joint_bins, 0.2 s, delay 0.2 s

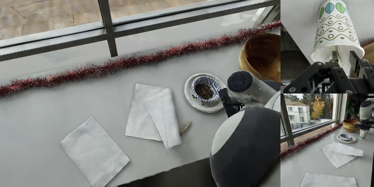R joints -29 14 -13 -130 -84 159 119, 434 -430 116, 10 -65 -76, 99 14 2, 28. Camera 144 92 826, 45 -2 -89, -5 -100 1

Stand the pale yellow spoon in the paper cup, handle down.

132 107 133 118 146 116 113 199
